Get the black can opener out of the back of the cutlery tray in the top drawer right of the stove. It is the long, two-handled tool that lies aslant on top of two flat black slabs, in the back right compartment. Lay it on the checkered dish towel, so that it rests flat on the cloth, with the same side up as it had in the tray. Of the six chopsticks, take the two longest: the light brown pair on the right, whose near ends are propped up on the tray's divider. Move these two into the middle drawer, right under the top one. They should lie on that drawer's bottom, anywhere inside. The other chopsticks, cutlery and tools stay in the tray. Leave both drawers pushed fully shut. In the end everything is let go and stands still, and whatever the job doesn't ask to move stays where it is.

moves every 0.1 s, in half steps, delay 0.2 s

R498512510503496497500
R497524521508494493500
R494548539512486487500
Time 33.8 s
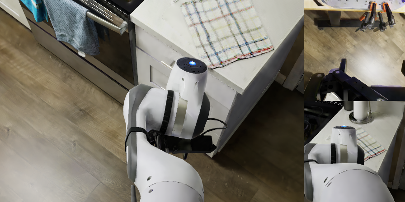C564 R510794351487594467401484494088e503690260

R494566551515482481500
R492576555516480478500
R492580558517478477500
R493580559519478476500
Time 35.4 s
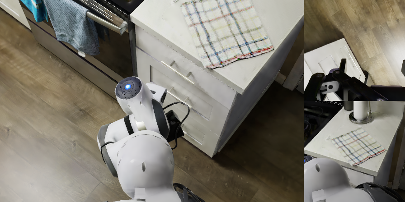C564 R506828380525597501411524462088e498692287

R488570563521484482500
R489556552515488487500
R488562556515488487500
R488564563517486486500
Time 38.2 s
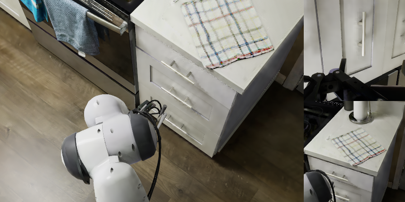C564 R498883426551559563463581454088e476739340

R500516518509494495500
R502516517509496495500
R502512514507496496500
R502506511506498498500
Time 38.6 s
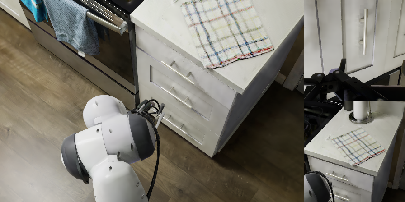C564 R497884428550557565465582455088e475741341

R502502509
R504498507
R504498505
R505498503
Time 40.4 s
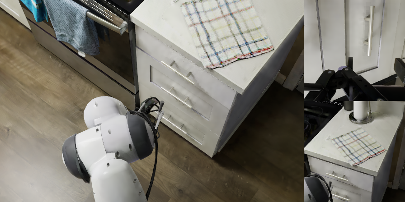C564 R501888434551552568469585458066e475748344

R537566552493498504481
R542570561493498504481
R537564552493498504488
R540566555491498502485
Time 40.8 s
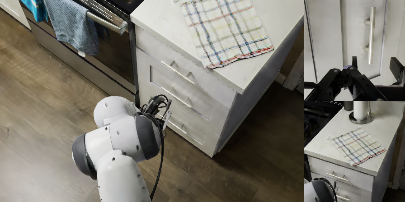C564 R508895441552552568468586459052e479758347

R539566557491498502488
R537566558491498502488
R531556548493498504500
R528552542493500504500
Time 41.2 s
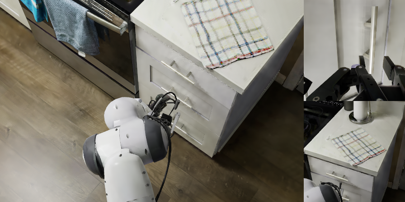C564 R514902448552552568468585459034e484768349

R523546536493500504500
R519540531493500504500
R518536527493500504500
R516532521493502504500
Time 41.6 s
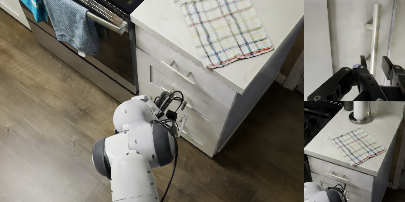C564 R518908454551552569468586459032e488777350

R514530517493502504500
R513528515491502502500
R512526514490502504500
R512526514491502505500
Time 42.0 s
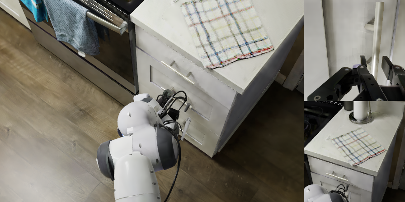C564 R520911458551551569469586459032e491782350

R511522509491502505500
R510520505491502505500
R506518500491502505500
R504516499491502505500
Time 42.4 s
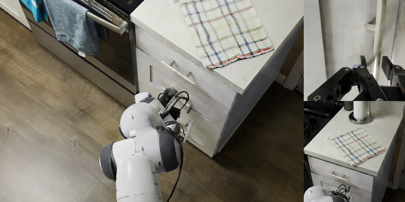C564 R521912460551551569469586459032e492785350

R503514497491502505500
R503512497491502505500
R503510497493502504500
R504506499
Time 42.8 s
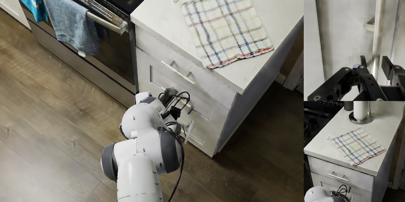C564 R522913460551553568468585458032e493787349

R502504499
hold
hold
hold
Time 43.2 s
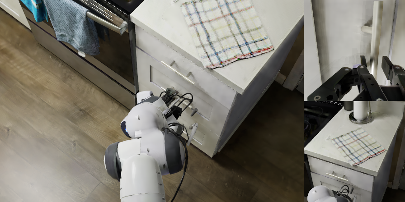C564 R522914460551555566466583456032e495787350

hold
hold
R499498498502500499469
R499498498502500499469
R499498498502500499471
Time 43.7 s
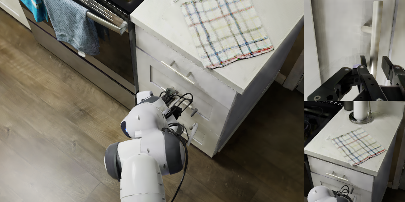C564 R522914460551555566467583456031e495787350

R499498498502500499481
R498504494500500500488
R498504494500500500488
R498504494500500500488
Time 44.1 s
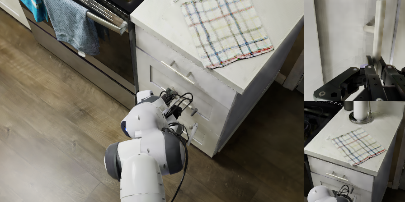C564 R522914460551554567467584457013e495787350

R498504494
R498504494
R498504494
R498504494
R491504487
R486504481
R468504457
R449504433
R444504424
R433504407
R424504397
R417504389
R429504403
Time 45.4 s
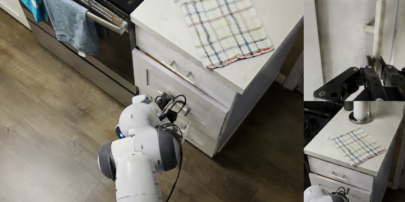C564 R518914455552553567468585458013e490783350

R426504400497498505490
R424504397497498505490
R420504392497496505490
R431504406497496505490
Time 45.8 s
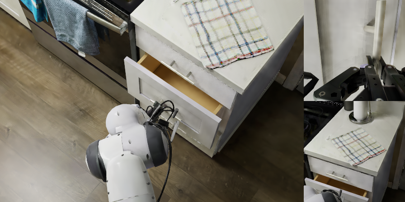C564 R510914445553553567468585458013e483777349

R428504401497496505490
R426504400497498505490
R421504394498498504490
R433504407498498504490
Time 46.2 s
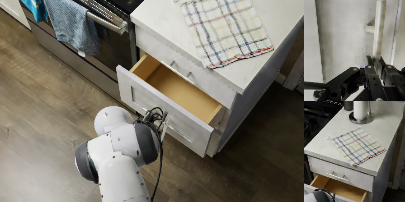C564 R502914434553553567469585457013e476772348

R429502403497498505490
R426502400497498505490
R422502395498498507490
R434502409498498507490
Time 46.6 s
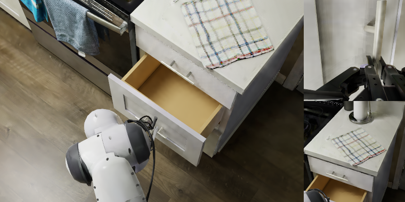C564 R496914425553553567469585457013e472768346

R431502406
R429502403
R425502398
R437502412
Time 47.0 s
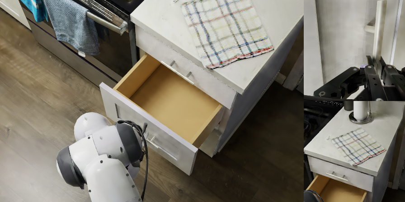C564 R488914415552553567469585457013e467766344

R433502407
R431502406
R428502401
R439502415
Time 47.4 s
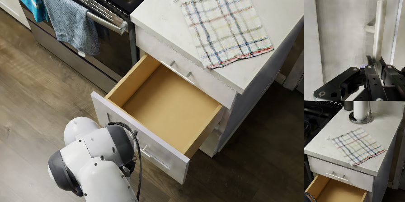C564 R480914404552553567469585457013e461763341

R435502410
R433502407
R442502418
R443502419
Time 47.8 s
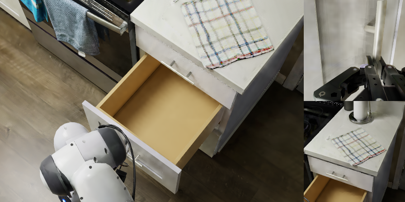C564 R473914396552553567469585457013e457762339

R444502424
R455502436
R463502448
R474502461500500506520
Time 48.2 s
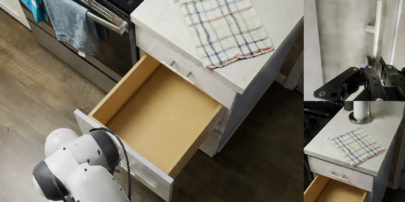C564 R466914386552553567469585457013e453762336

R482502473500500506520
R489502481500500506520
R495498488501500504511
R503494495
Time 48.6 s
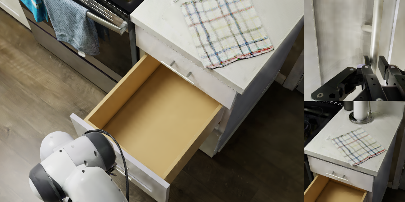C564 R462914382551555566468584455030e452762335

R503492497
R503492497
R503492500
R503492500
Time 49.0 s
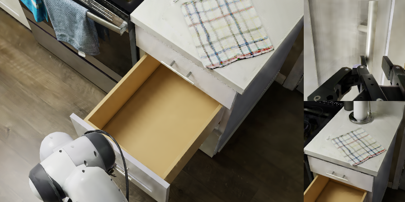C564 R462915381551555566467584456032e452762335

R503492500
R500492503
R498494504
R489484496
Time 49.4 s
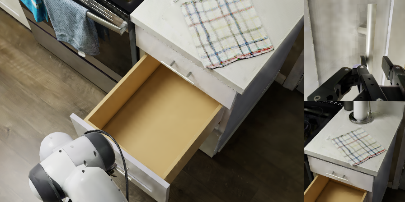C564 R463914381551555566467584457032e451761334

R481476485
R475440471
R470408462
R477368467
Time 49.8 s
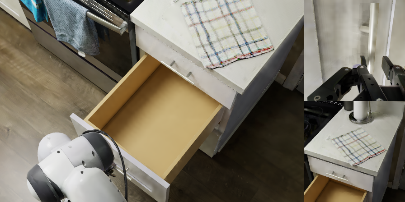C564 R461912380550555567467584456032e451757333

R487338476
R498320486
R506312489498502494500
R512316492496502493500
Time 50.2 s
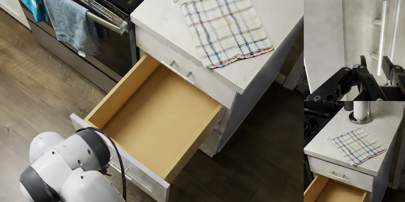C564 R457897377549555568465583457032e451745329

R515322495495502494500
R516358500493502495500
R516392500493502495500
R514436501493502495500
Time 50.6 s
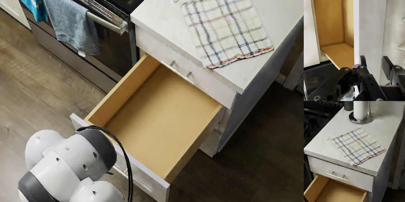C564 R457872377549554568466584459032e457724321

R510468499493502495500
R504490499493500495500
R501498502493500495500
R500500503493502495500
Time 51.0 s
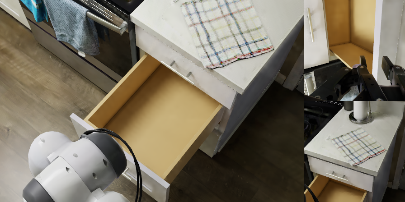C564 R459862377549554568466584459032e463714315

R497498505495502497500
R497498508
R495496510
R497498508
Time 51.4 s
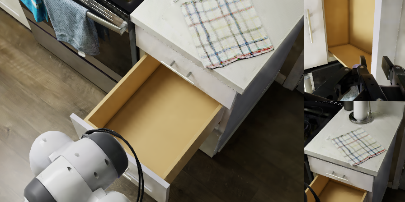C564 R460862376550555567466584457032e464714315

R498498504
hold
hold
hold
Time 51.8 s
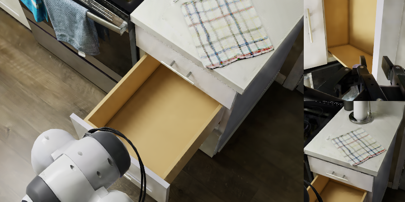C564 R459861377551555566466583456032e465714316

R509494511
R518488521
R535476544
R548466564
R554462575
R557468581
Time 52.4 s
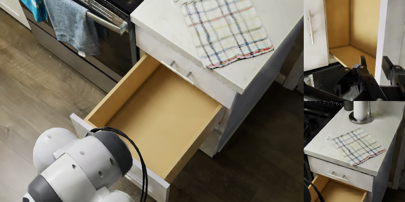C564 R462860379552555566467584457032e466713316

R557476581
R557484581
R541492560498494501500
R540498561498494501500
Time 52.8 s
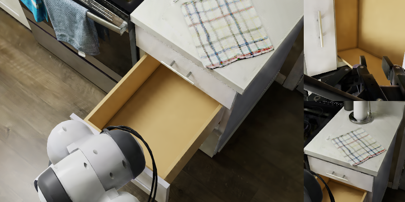C564 R470855391553554566467584458032e472711317

R541500565498494501500
R547502576500494503500
R541506562
R546510566
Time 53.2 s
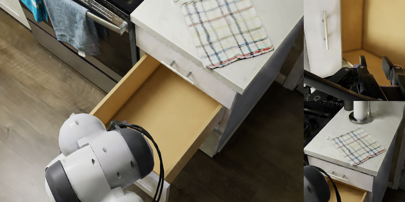C564 R477853400553553566467585458032e475711319

R546514568
R550516579
R541518565
R543518568
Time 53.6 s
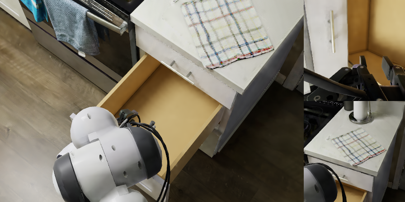C564 R485851409552553567467585458032e479711321

R543520571
R550518579
R541520565
R543520568
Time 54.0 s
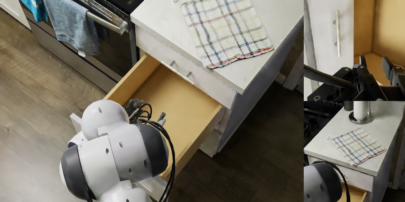C564 R492850419552553567466585458032e482713324

R546520571496496501500
R551518580497494500500
R541520568497494500500
R543522568497494500500
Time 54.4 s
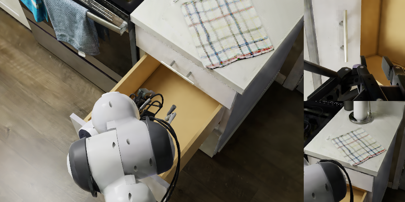C564 R499850428552554566466584458032e485716328

R545522573497494500500
R550522581497494500500
R541522568497494500500
R543528568497494500500
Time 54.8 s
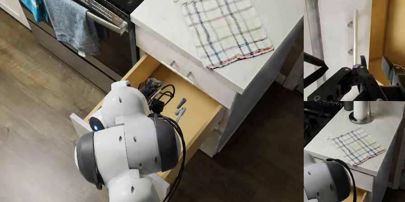C564 R506849438553554566466584458032e488719331

R541534565497494500500
R538536565498494501500
R529536552498494501500
R524540546497494500500
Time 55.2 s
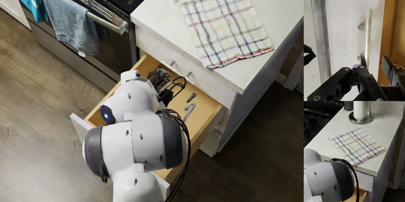C564 R513849447553554566466584458032e491723335

R517542538497492500500
R513542534497492500500
R512540529497494500500
R511538525497494500500
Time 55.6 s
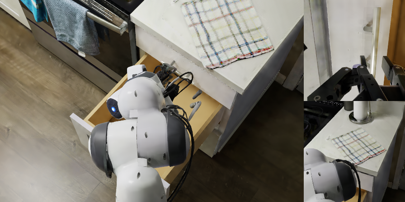C564 R518852453552554566466584458032e493728339

R511534522497494500500
R510534521497494500500
R510534518497494500500
R510534518497494500500
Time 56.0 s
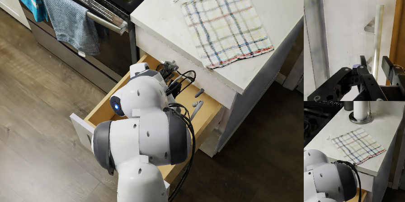C564 R519854456552554566466584458032e494731340

R506530513497494500500
R502528509497494500500
R500524506497494500500
R498524504497494500500
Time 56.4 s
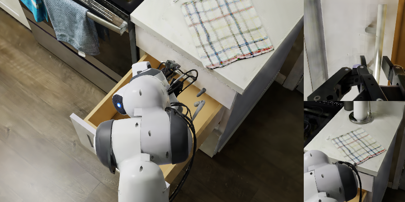C564 R521855457552554566466584458032e495733342

R500522503497494500500
R498522501497494500500
R500520503
R498514501
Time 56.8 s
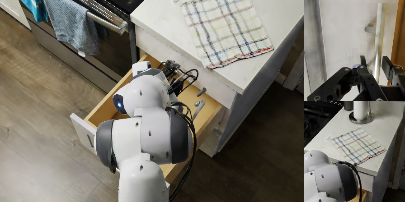C564 R521856458552554566466584458032e495734342

R497506503
R497500503
R496496501
R497496500
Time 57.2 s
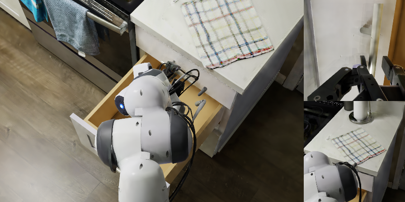C564 R521859458551555566467583456032e495736343

R499496498
hold
hold
hold
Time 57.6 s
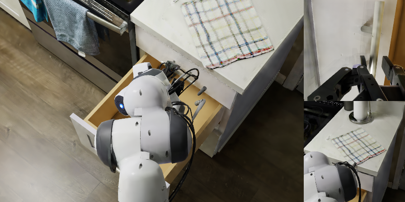C564 R521858458551555567467584456032e495736343

hold
hold
hold
R499500496500500500468
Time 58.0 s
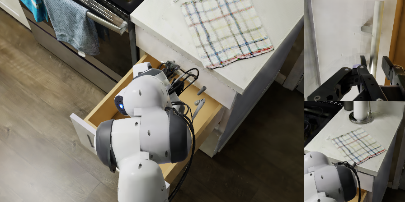C564 R521858458551555567467584457032e495736343

R499500496500500500468
R499500496500500500471
R499500496500500500481
R498502494499500498488
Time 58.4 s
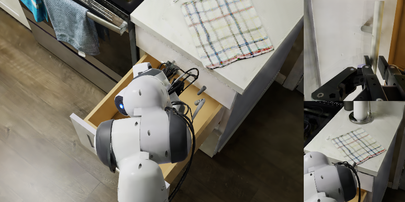C564 R521858459550554567467584457016e495736343

R498502494499500498488
R498502494499500498488
R498502494
R498502494
R498502494
R498502494
R494502487
R489502481
R472502458
R456502437
R456502437
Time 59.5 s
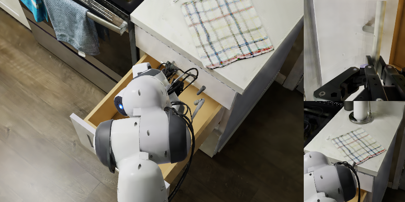C564 R520858458551554567468584457013e494735342

R447502427
R443502419
R438502413
R451502431
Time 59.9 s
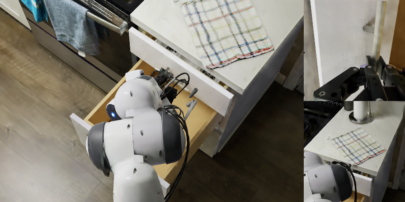C564 R514858450551554567468584457013e491731340

R450502430
R448502428
R445502421
R456502437
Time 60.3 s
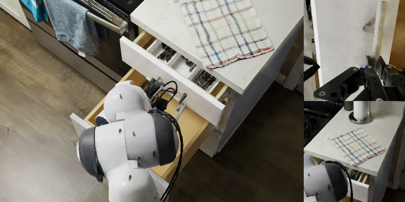C564 R506858439551554567469584457013e486725336

R452502433
R450502430
R446502422
R456502437
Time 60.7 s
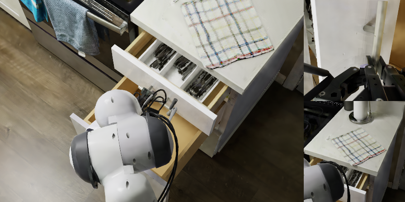C564 R500858431550553568469585456013e484722333

R452502433498504504490
R451502429498504504490
R447502424498504504490
R458502439498506504490
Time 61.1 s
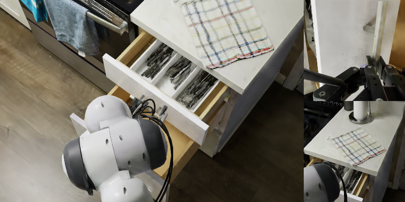C564 R492858422550554568469584456013e481719329

R454502434500506503490
R454502432500506503490
R449500426500506503490
R460500442500506503490
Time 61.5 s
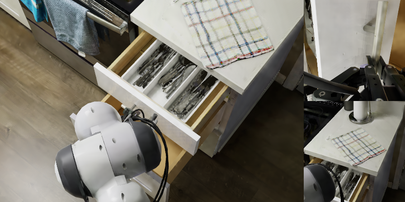C564 R484858411550554568469584456013e477716325

R456500437500506503490
R455500436500506503490
R451500429500506503490
R461500443500506503490
